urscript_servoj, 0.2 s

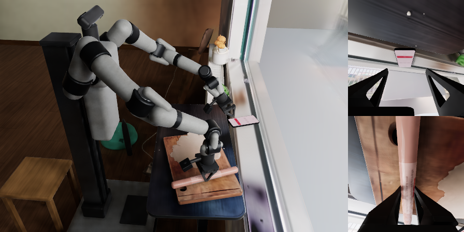R joints -60 25 -75 -56 -101 -61 -2, 459 -201 39, -1 -1 -100, -39 92 -1, 29. L joints -38 41 -43 -87 -79 -27 -55, 574 239 89, 48 20 -86, -38 93 0, 89. Camera 418 -1044 914, -9 82 -56, 99 10 0
servoj([-1.0441, 0.4346, -1.3136, -0.9765, -1.7564, -1.0626, -0.0347]) # right
rq_move(174) # right
servoj([-0.6617, 0.7172, -0.7477, -1.5131, -1.3849, -0.4785, -0.9686]) # left
rq_move(4) # left

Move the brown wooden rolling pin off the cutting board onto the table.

servoj([-1.0514, 0.4443, -1.3124, -0.9874, -1.7464, -1.0583, -0.0373]) # right
rq_move(255) # right
rq_move(0) # left
